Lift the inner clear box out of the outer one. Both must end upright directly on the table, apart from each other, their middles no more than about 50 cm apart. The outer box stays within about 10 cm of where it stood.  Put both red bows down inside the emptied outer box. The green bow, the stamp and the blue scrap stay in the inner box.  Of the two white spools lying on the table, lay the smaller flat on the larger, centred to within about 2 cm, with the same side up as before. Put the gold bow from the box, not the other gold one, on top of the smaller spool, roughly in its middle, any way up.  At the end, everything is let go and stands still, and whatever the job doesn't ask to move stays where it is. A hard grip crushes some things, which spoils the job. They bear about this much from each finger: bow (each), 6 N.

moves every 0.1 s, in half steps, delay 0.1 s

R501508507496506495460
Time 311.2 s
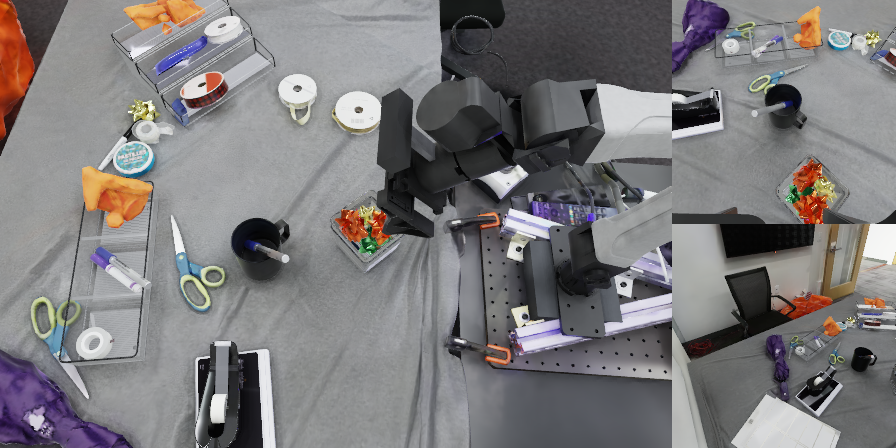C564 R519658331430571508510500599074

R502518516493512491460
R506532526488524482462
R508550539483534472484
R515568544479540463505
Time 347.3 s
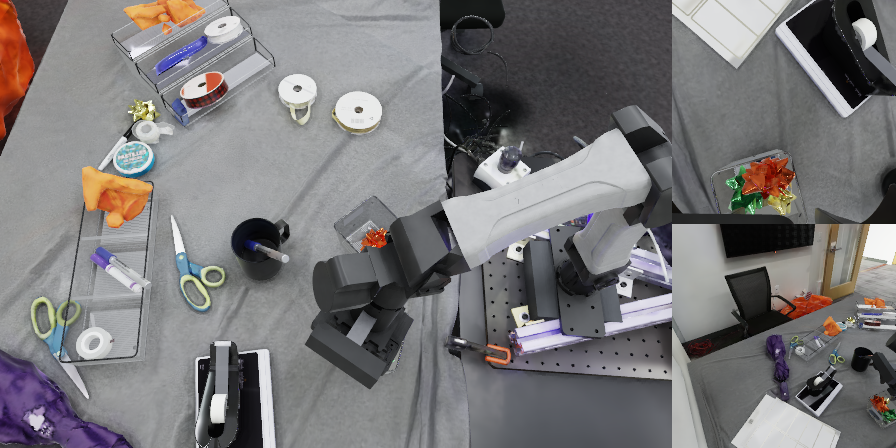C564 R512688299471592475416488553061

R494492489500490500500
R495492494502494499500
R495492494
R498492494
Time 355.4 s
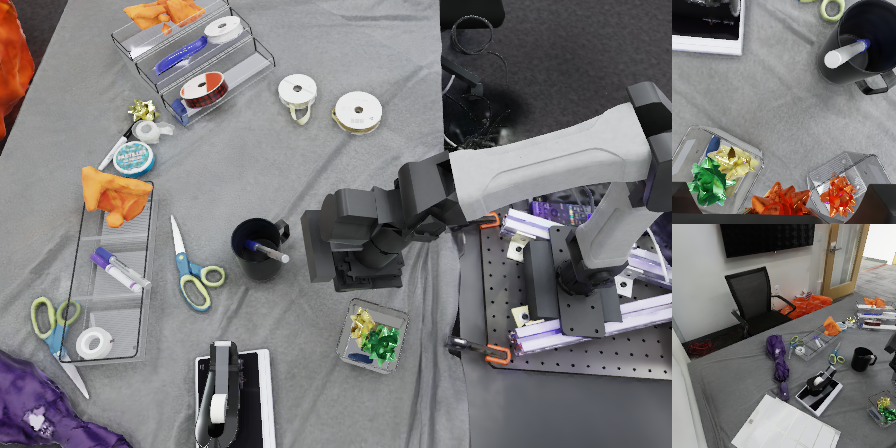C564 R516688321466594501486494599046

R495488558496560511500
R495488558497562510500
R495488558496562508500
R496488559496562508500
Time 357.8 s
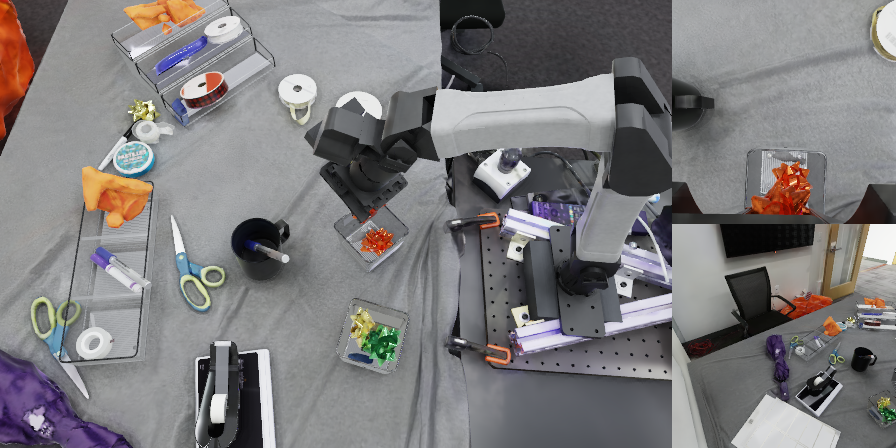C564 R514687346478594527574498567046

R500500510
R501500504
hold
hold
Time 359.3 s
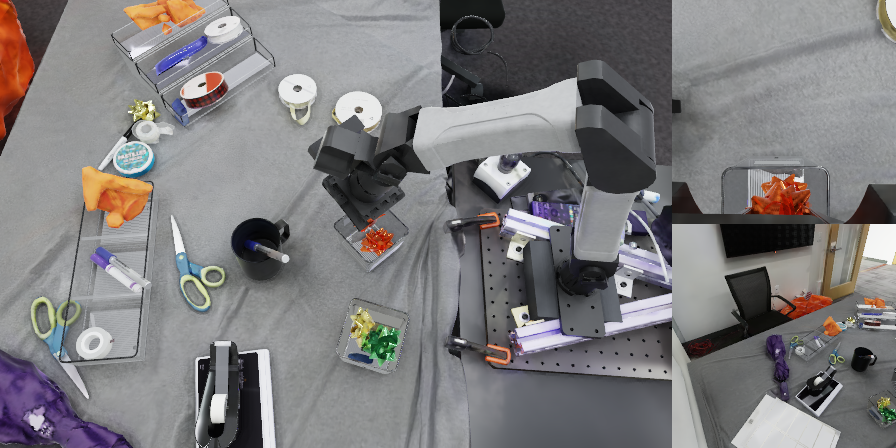C564 R515701349482595527577496564046

R487536503501498507500
R491534502501498504500
R494534502
R498532501
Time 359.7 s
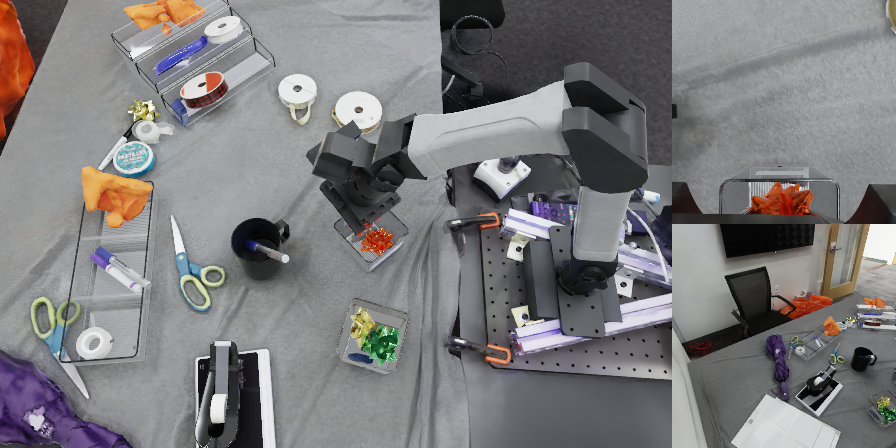C564 R513705349480594528577497564046

R500532500
R500532500
R500530500
R500524500
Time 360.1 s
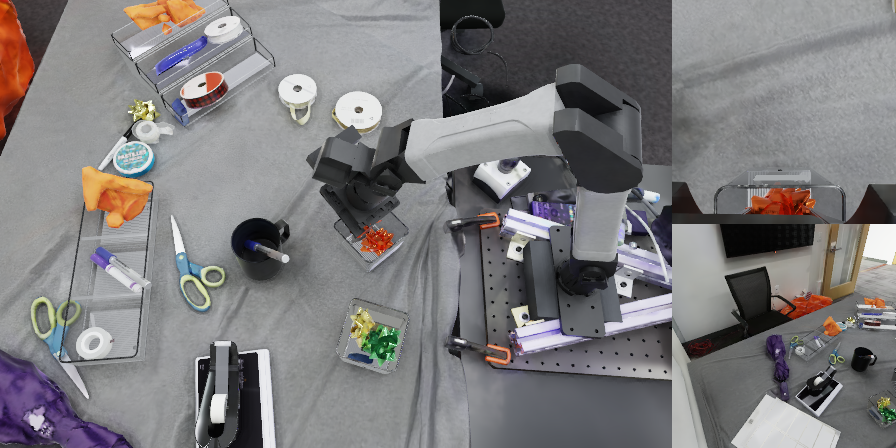C564 R513708349481594528577497564046

R500518500
R500516500
R500516500
R502512499
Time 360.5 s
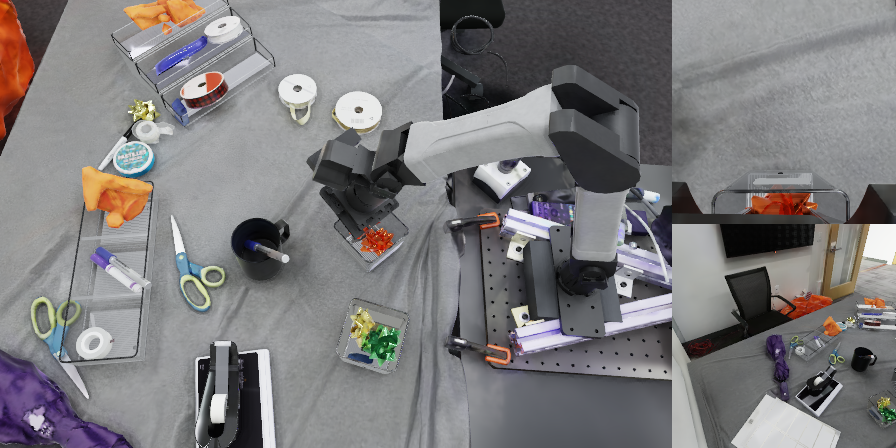C564 R513709349480594528577497564046

R500506500
hold
hold
hold
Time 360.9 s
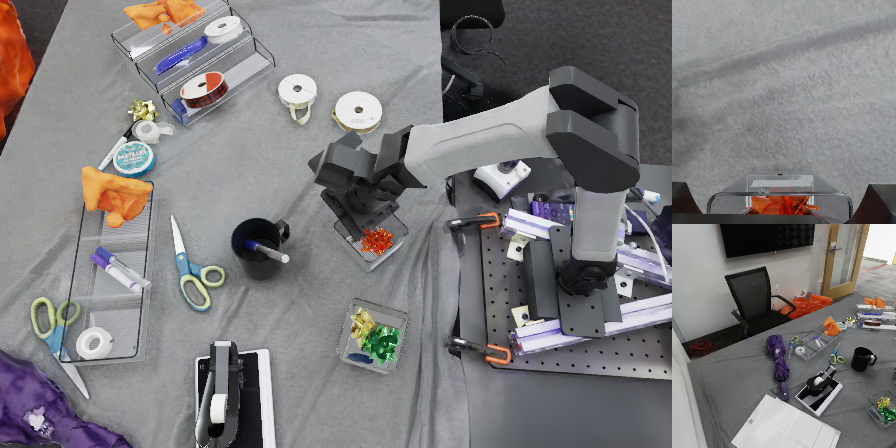C564 R513711349479594528577498564046

hold
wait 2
R502500499500498500514
R502500499500498500508
hold
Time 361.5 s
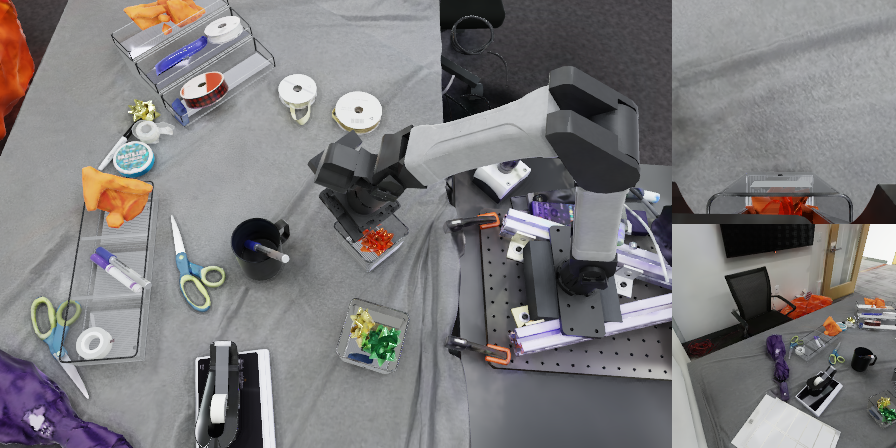C564 R513711349479594528576498565056

R499498498498500501495
R497496500
R497496500
R497496500
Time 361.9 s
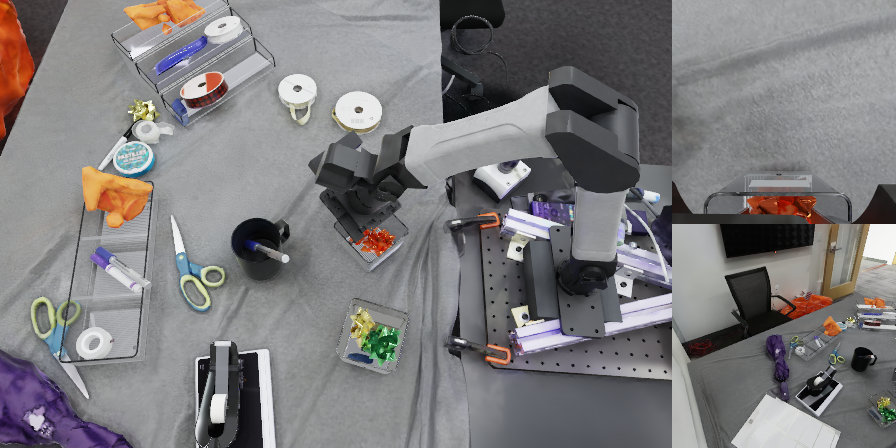C564 R514711349479594528576497565053

R496496498
R496496498
R497472500
R497448500
R497416500
R496386501
R491384527506500508500
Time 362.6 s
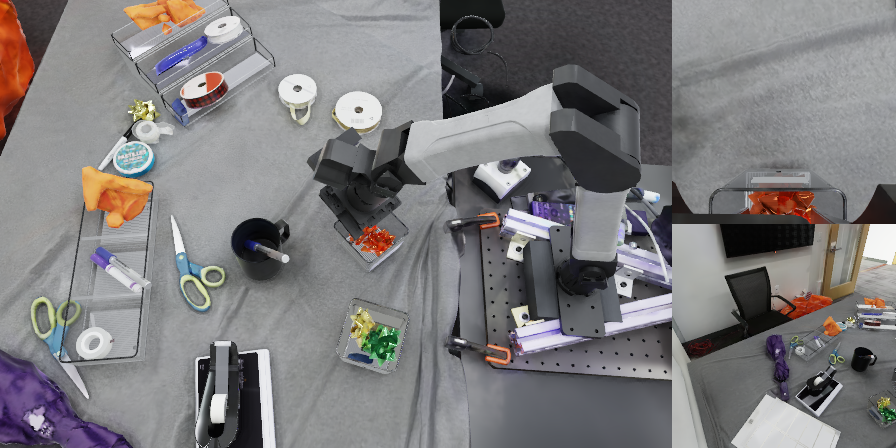C564 R513707349480594528576497565053

R490398552509498508500
R493436575512496508500
R493466585512496506500
R488482584513494507500
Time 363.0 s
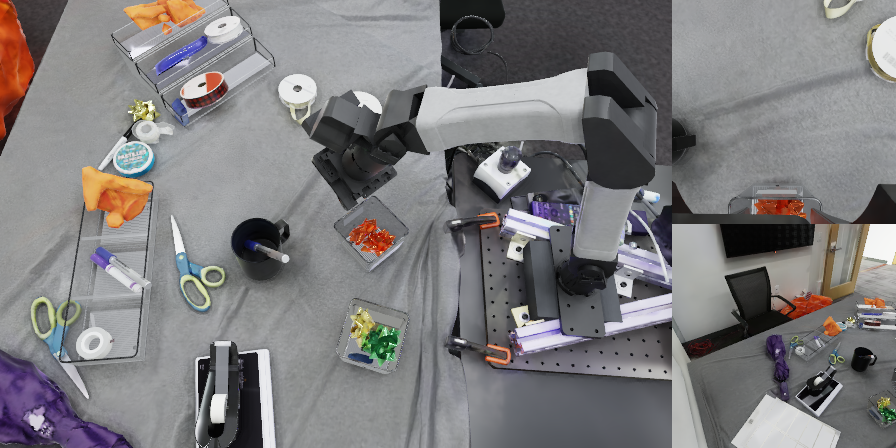C564 R510695358474591531577500564053

R476482563513492510500
R460484565516490513492
R453490573517490515492
R452492587518492516500
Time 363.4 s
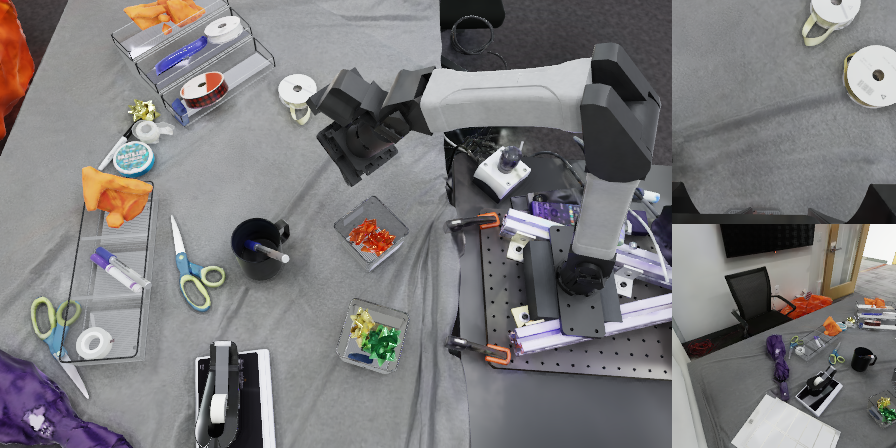C564 R509693368471589536576498565045

R460494575514494514500
R460492575515494516500
R454490577515492516500
R449490587517492518500
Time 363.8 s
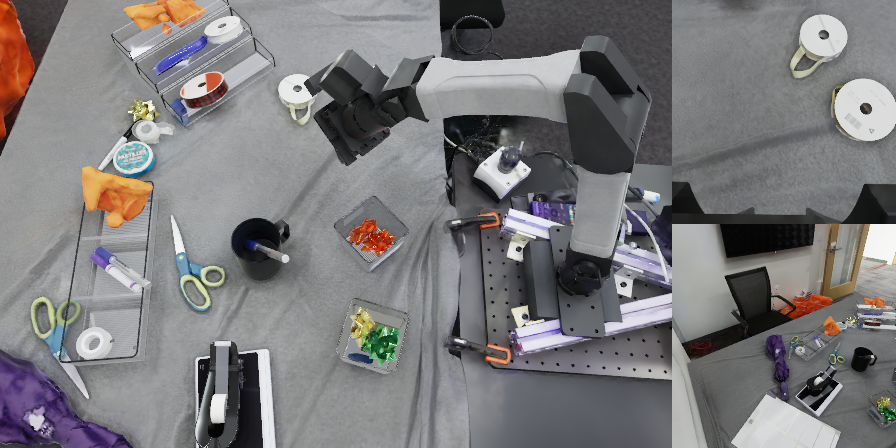C564 R507694380466585541575498566045

R455490575515492516500
R457490575515492516500
R456490576515492516500
R450490588517492518500
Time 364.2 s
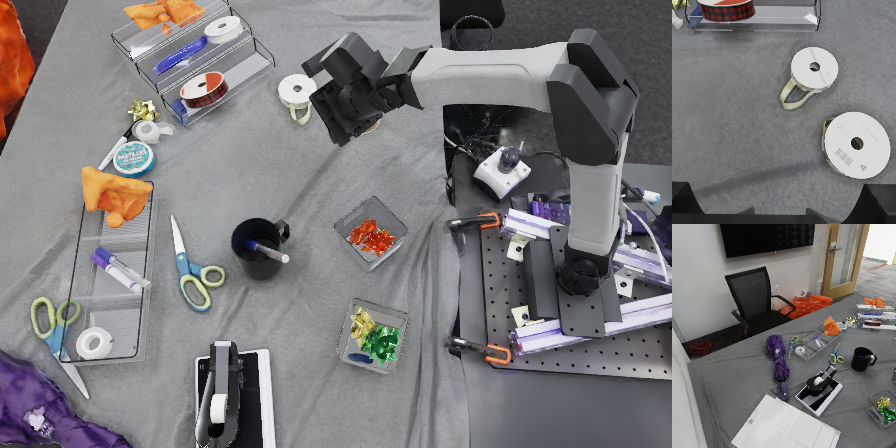C564 R503695391460580545574499567045

R458490572514494514500
R459492574516494513500
R459496576517492515500
R452498587518492516500
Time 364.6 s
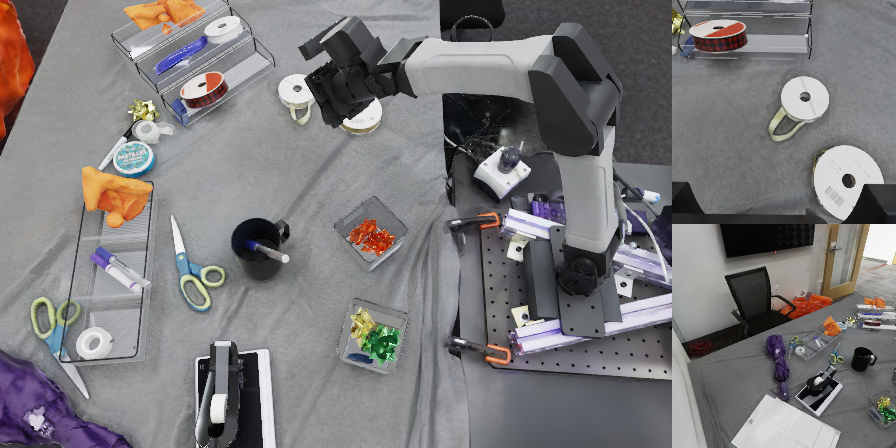C564 R499695403455575549573499568045

R463500573514494514500
R463500575513494513500
R459502576513494513500
R452504587516492513500
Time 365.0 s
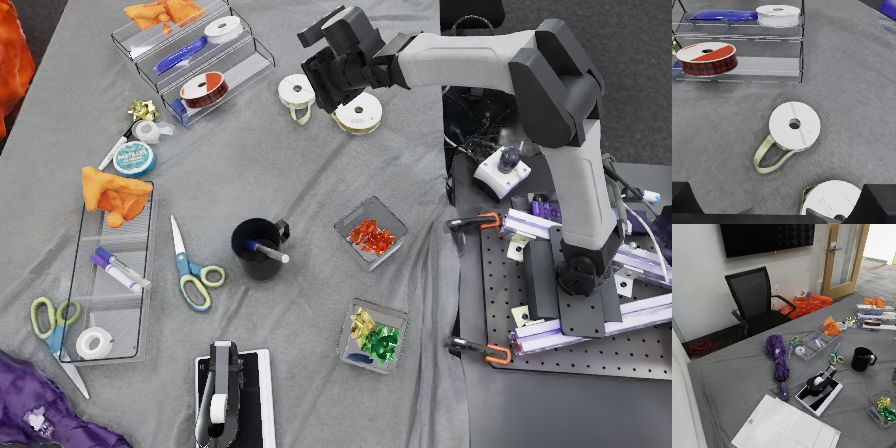C564 R496698414450570552572500569045

R464504567512494511500
R470510565512494511500
R468512566512494511500
R462512571514494512500
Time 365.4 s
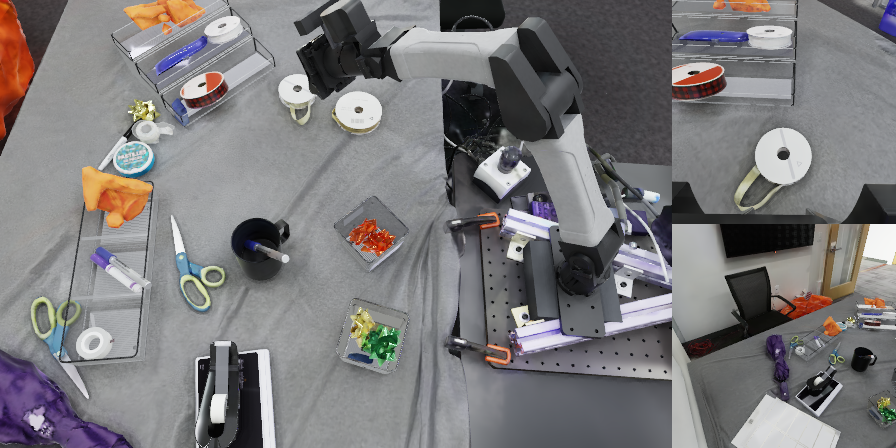C564 R492700425446565554571500571045

R468510556510496510500
R474514544508496507500
R473516534507496505500
R471516531507496505500
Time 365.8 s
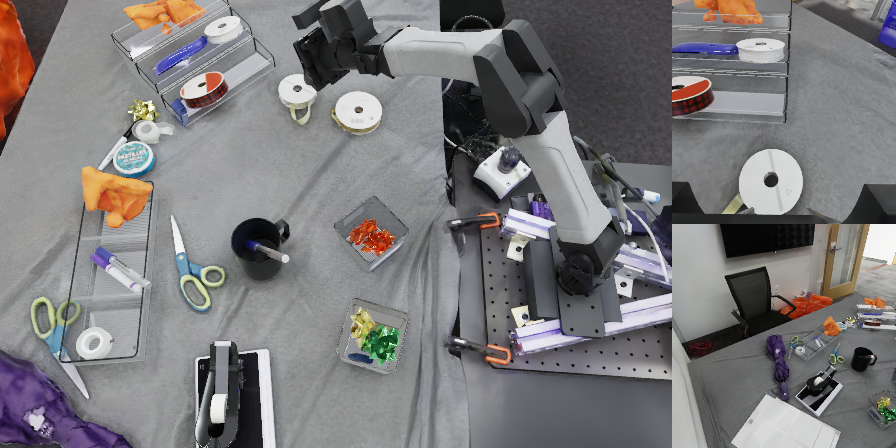C564 R489703433443561556570500571045

R479518525505498503500
R483518521
R485516517
R485514517
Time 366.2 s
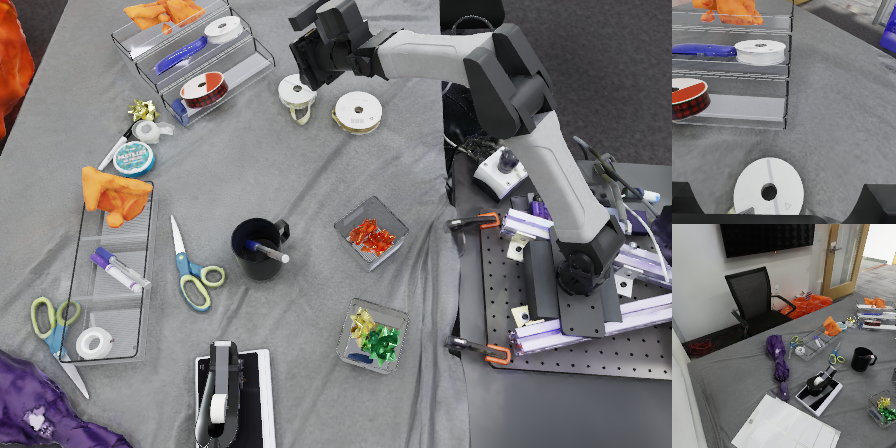C564 R487706436442559556569499572045

R485516517
R485518517
R487516516
R489510512
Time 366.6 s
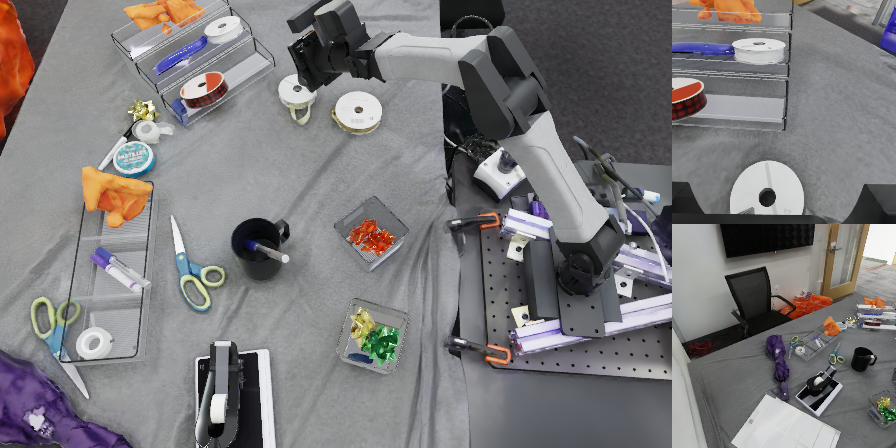C564 R486709437442559556569499572045

R490504510
R490500510
R490500510
R492502509
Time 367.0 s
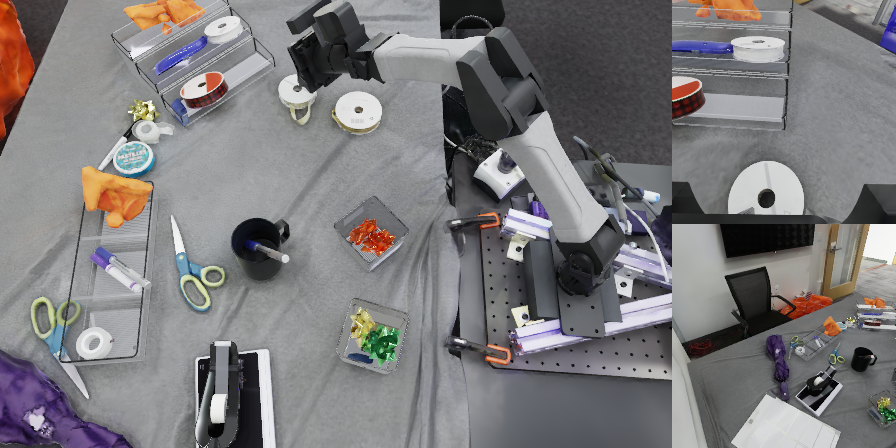C564 R485709438442559556569499572045

R495504507
R497504502
hold
hold
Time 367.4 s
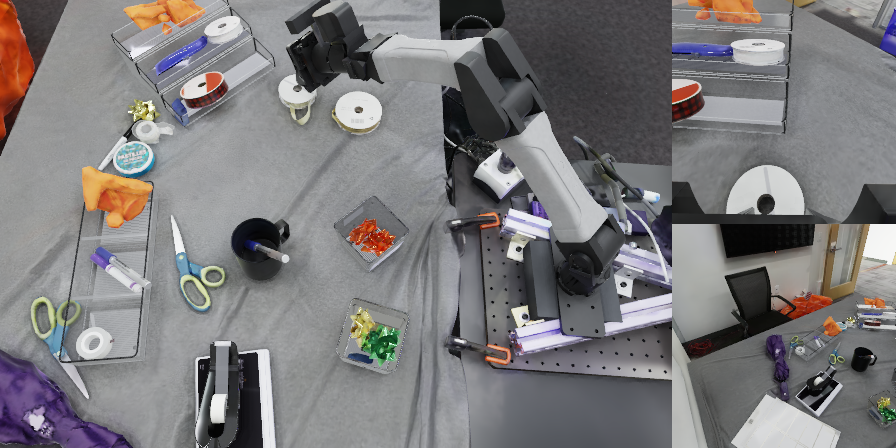C564 R485710438442558557569499572045

hold
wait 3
R499506506
R497512510
R496518514
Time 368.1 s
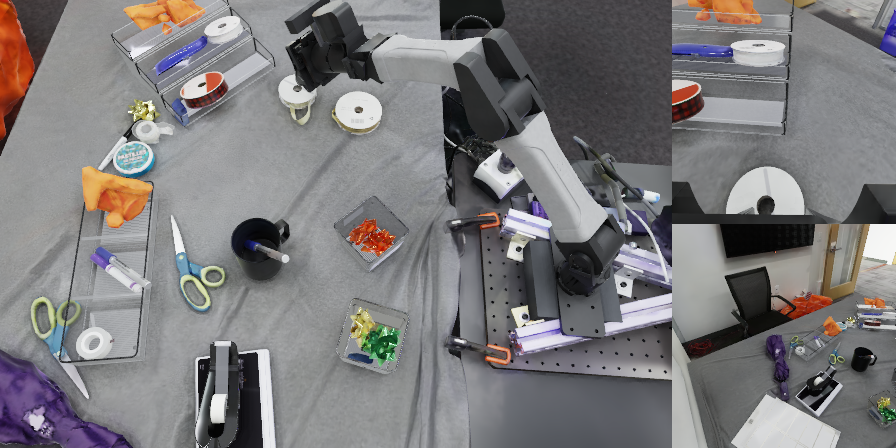C564 R484710439441558557569499572045

R498524514
R498526514
R500526513
R499522508
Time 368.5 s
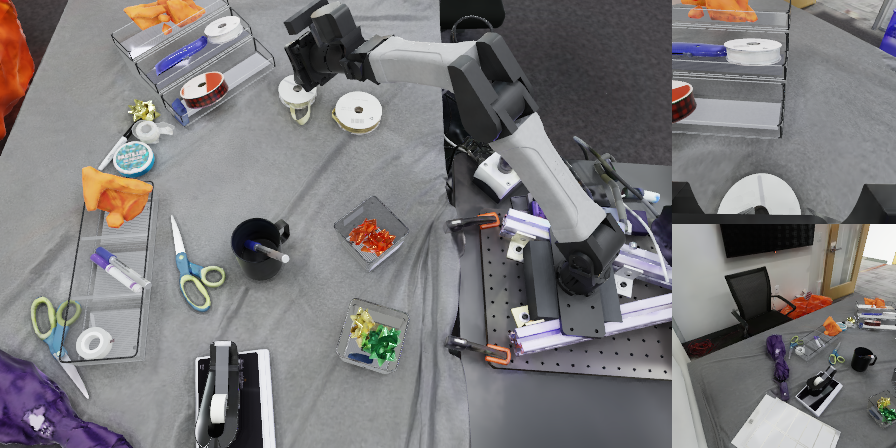C564 R483713442441557557569499572045

R501520504
R502518499
R502518499
R502518499
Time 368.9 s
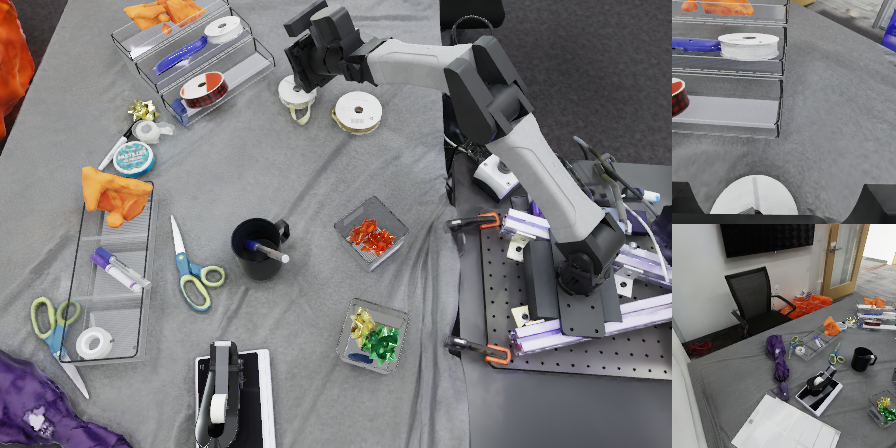C564 R483715443441557557569499572045

R502520499
R502520499
R502518499
R503516498
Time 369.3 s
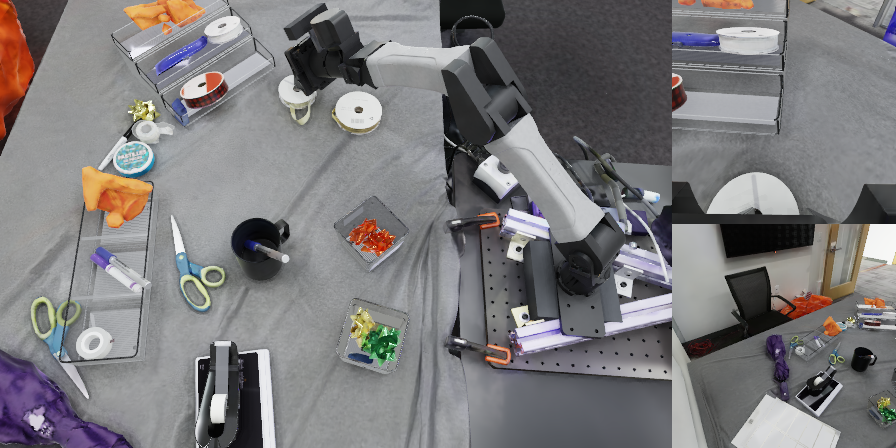C564 R483717443441558557569499572045

R503512498
R503512498
R505514496
R505514496
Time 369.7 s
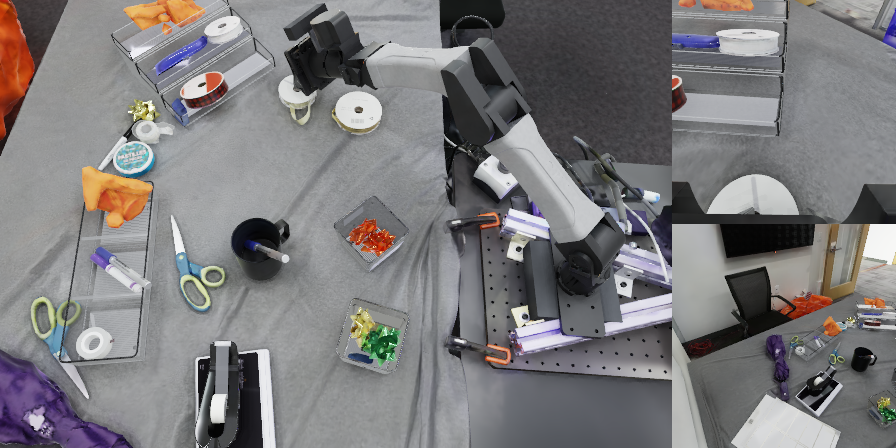C564 R483717443441557557569499572045

R506514495
R506512495
R505512496
R505512493
R505512493
R503510495
R502506496
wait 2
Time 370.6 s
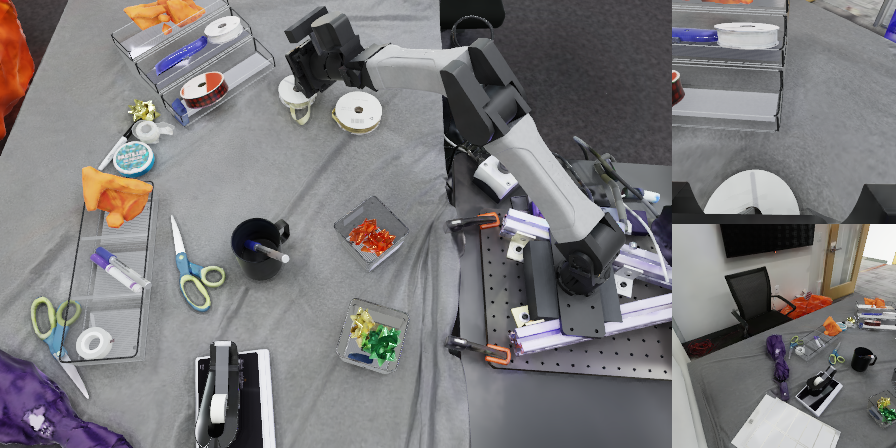C564 R483719443441558557569499572045

R502500499500500500495
R502500499500500500495
R500500500500500500492
R502500499500500500492
R502500499500502500495
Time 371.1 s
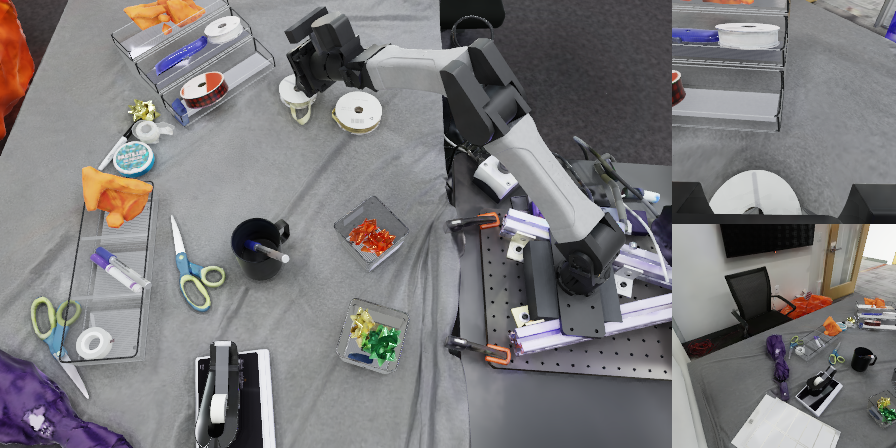C564 R483719443441557557569499572036

R502500499499502498492
R502500499499502498495
R502500499499502498495
R502500499499500498506
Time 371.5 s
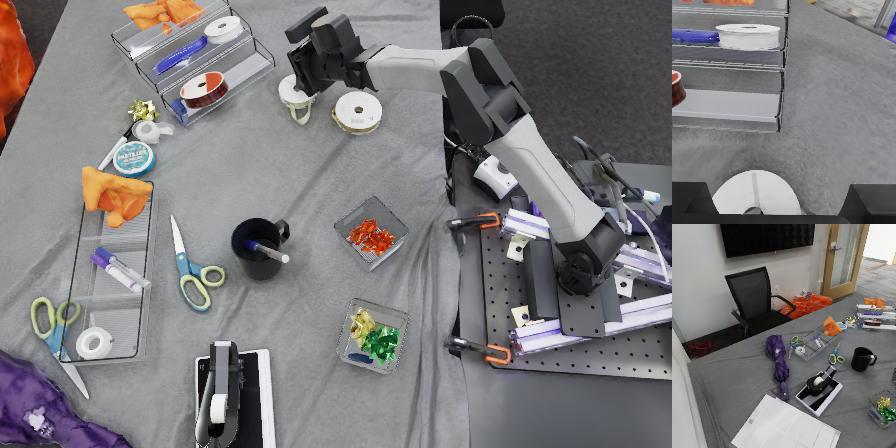C564 R483719443441557557569499572034

hold
R500486500500500500500
R497470502502500503500
R495450504504500505500
R492428506506500508500
R492400509512500511500
R489372512514500514500
R497356510517500518500
R505348506518500519500
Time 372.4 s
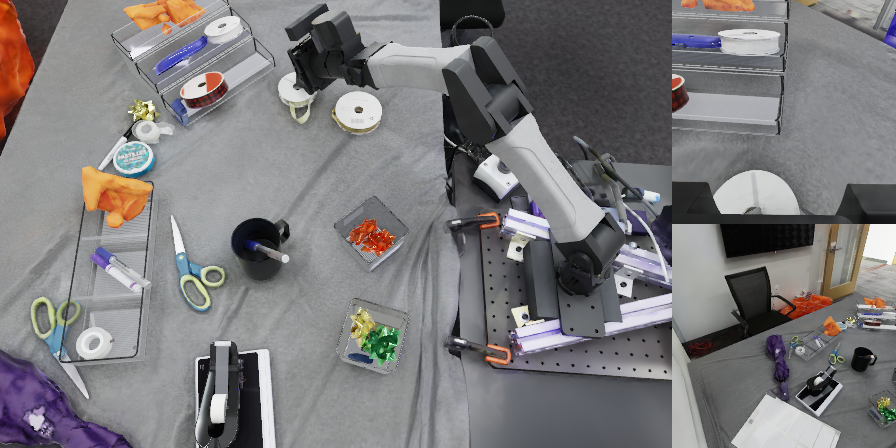C564 R483716443440556557569499572033

R523368497517500518500
R533390497515500516500
R540410499515500516500
R540420499517500515500
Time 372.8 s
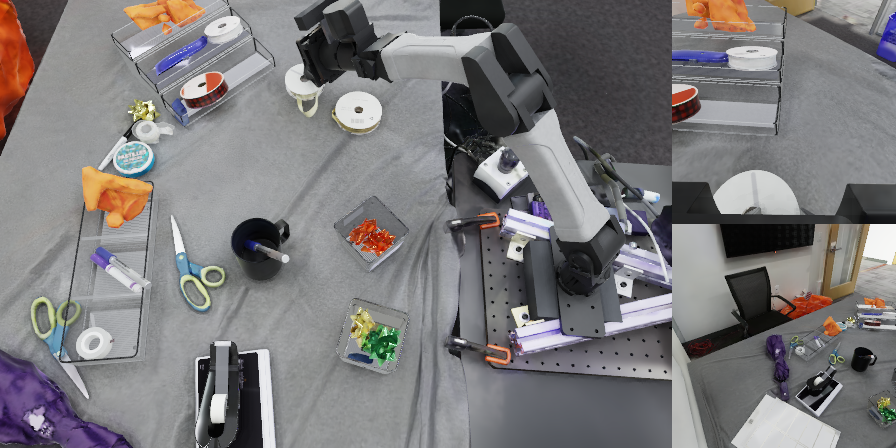C564 R489707439441556558570499572033

R540422496517498515500
R538416493517496515500
R541412490514496514500
R545412492513496513500
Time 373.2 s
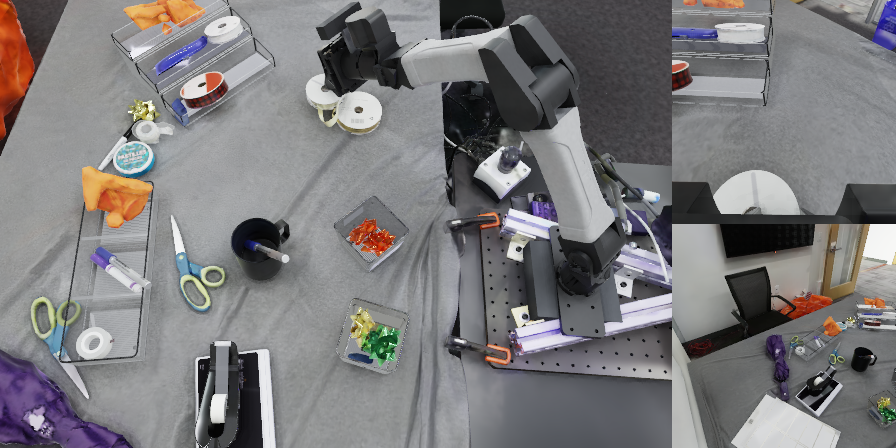C564 R500710434443559558571499571033

R527414502513496513500
R522422503513496513500
R518432501512494511500
R522440493509494508500
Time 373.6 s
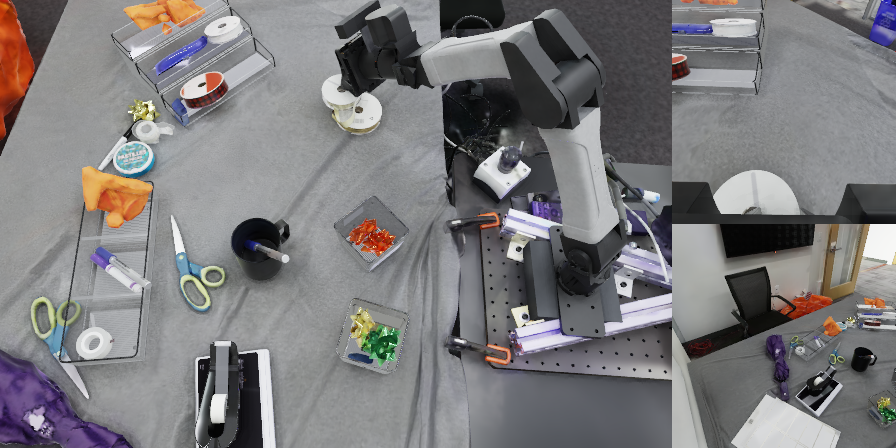C564 R508707432444560557571500570033

R519440498512494508500
R507434505513496510500
R502434506513496510500
R499434508513496510500
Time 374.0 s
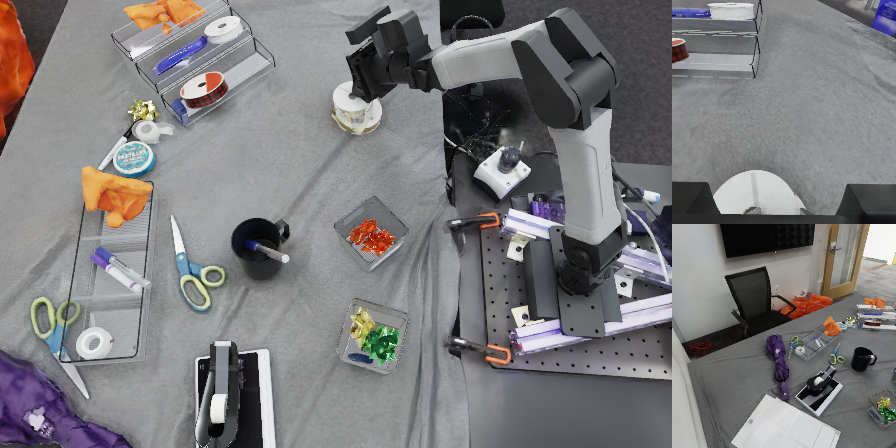C564 R513708429445562555571500571033

R502436506512496511500
R505438506512496511500
R506440508510496510500
R505440506512496508500
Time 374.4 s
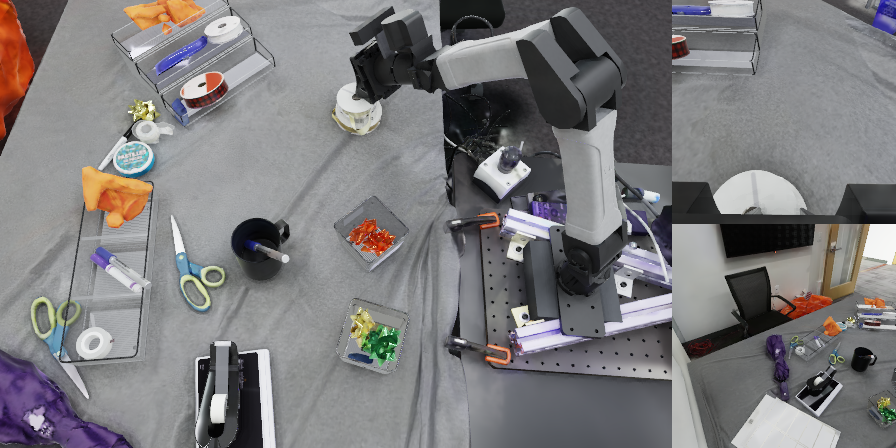C564 R515708428445563555571500571033

R501438507513496510500
R496440508513496510500
R490440510512496511500
R490440513512496511500
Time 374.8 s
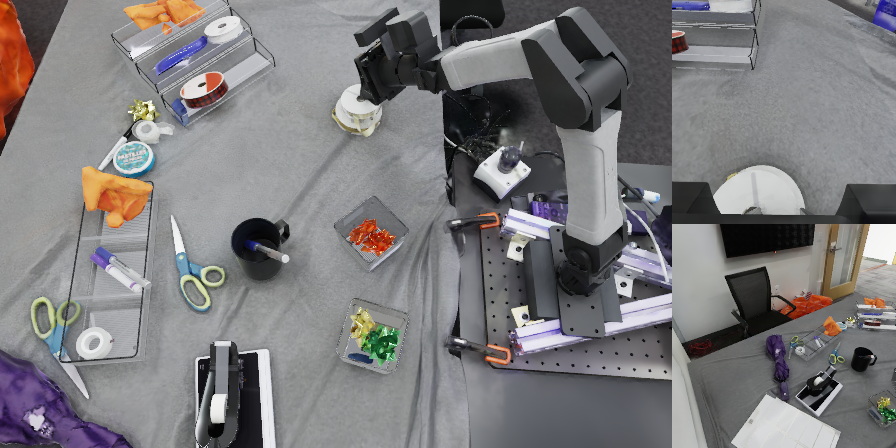C564 R517708427445564554570500571033

R490438513512496511500
R490438513513498510500
R490444513512498508500
R490462510509498508500
